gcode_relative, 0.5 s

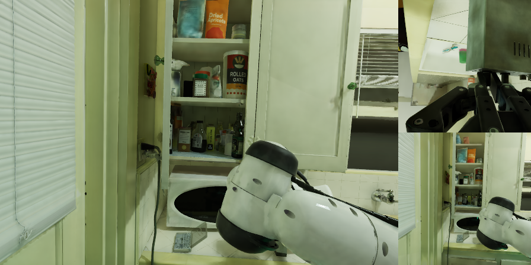R 395 -368 156, -11 -84 -54, 99 -12 -3, 12. Camera -94 486 553, 92 -39 -6, -39 -92 4

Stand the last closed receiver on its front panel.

G91 G1 X-0.3 Y0.6 Z-0.2 A-0.8 B0.6 C0.1 S0.3
